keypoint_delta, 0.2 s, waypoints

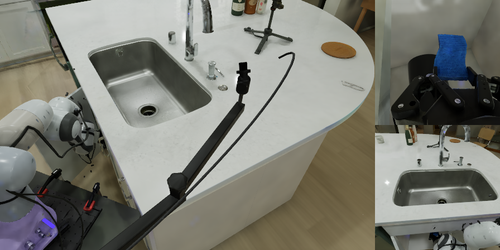R -453 1187 1076, 59 69 41, -38 -22 90, 60. Camera 1522, 0 70 71, 100 0 0

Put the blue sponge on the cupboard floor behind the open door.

R500495504486492535515508465
